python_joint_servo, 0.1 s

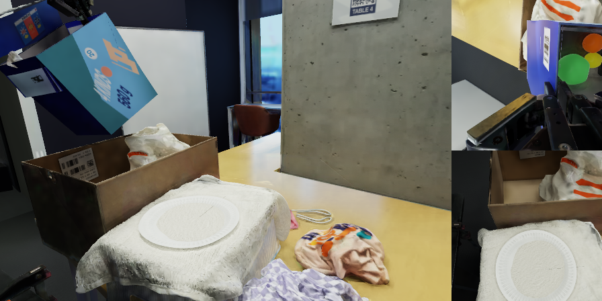R joints -5 12 39 -88 -25 124 -56, 654 324 624, 51 6 -86, -85 -11 -52, 11. Camera 173 -404 481, 81 52 -27, 53 -85 -4
arm.servo_j([-0.085, 0.207, 0.684, -1.530, -0.436, 2.159, -0.986])
arm.gripper.move(0.011)

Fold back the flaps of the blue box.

arm.servo_j([-0.027, 0.243, 0.580, -1.580, -0.789, 2.420, -0.633])
arm.gripper.move(0.000)
